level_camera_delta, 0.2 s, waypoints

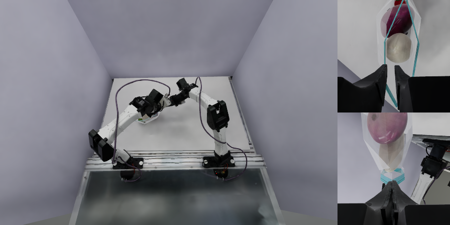R -42 779 498, -77 62 -16, 47 38 -80, 2. L -135 735 439, 6 85 52, 50 43 -75, 12. Camera 951, -2 87 50, 100 2 0

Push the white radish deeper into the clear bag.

R500502498498500498498 L491491507487493483512
